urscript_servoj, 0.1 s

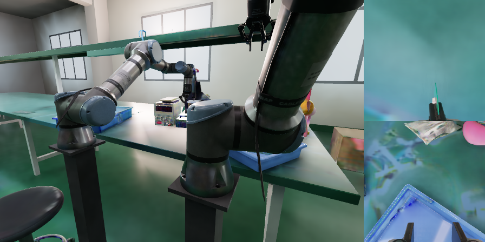R joints -72 -53 -113 -77 83 16, 370 -362 417, 47 1 -88, 0 -100 -1, 40. L joints -91 -144 -45 -96 87 -13, 752 138 80, -27 -5 -96, 20 -98 0, 2. Camera -422 -451 302, 85 46 -25, 47 -88 0
servoj([-1.2638, -0.9233, -1.9723, -1.3479, 1.4402, 0.2754]) # right
rq_move(140) # right
servoj([-1.5967, -2.5081, -0.7870, -1.6838, 1.5147, -0.2281]) # left
rq_move(249) # left

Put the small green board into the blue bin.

rq_move(139) # right
servoj([-1.4874, -2.4033, -0.9409, -1.6324, 1.6072, -0.1742]) # left
rq_move(255) # left
